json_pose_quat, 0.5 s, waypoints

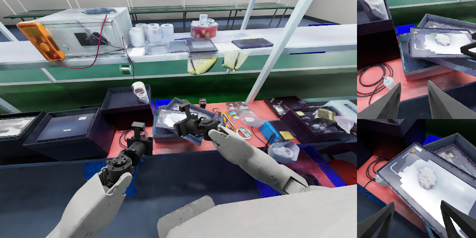R 497 -90 261, 74 26 -62, 25 -96 -10, 69. L 472 81 273, 74 -42 -52, -50 -87 0, 40. Base. Head -18 50. Camera 170 39 733, 59 -21 -78, -36 -93 -1
{"right": {"position": [0.497, -0.090, 0.261], "rotation": [0.101, -0.894, -0.091, -0.427], "gripper": 0.069}, "left": {"position": [0.472, 0.081, 0.273], "rotation": [0.125, 0.844, -0.224, 0.472], "gripper": 0.040}, "base": [0.000, 0.000, 0.000], "head": [-0.314, 0.865]}

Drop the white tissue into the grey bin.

{"right": {"rotation": [0.101, -0.894, -0.091, -0.426]}, "left": {"rotation": [0.125, 0.843, -0.223, 0.472]}, "base": [0.016, -0.019, 0.038]}
